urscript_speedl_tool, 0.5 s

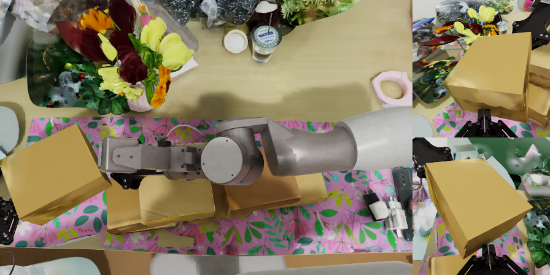R -180 620 186, -86 50 12, 3 -18 98, 1. L -330 617 122, 53 30 79, 77 22 -60, 1. Camera 823, 0 93 36, 100 0 0

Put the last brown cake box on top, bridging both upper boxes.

speedl(in_tool([-0.100, 0.029, -0.182, 0.02, 0.02, 0.01]), a=5) # right
rq_move(245) # right
speedl(in_tool([0.086, 0.093, 0.163, -0.58, 0.19, 0.15]), a=5) # left
rq_move(246) # left
